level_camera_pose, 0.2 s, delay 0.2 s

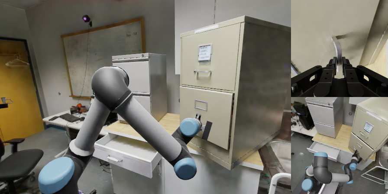R 290 367 786, 42 35 84, -34 91 -21, 11. Camera 591, -1 22 97, 100 5 0
R572592447542535584466591479011

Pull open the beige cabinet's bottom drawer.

R566592443542535584465591479000
